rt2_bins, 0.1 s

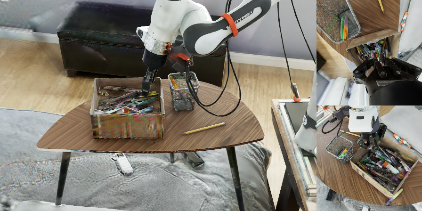R 636 71 130, 23 0 -97, 20 98 5, 21. Camera 600 1157 960, 0 -77 -63, -100 0 1

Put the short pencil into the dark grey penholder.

0 131 129 124 128 135 124 194
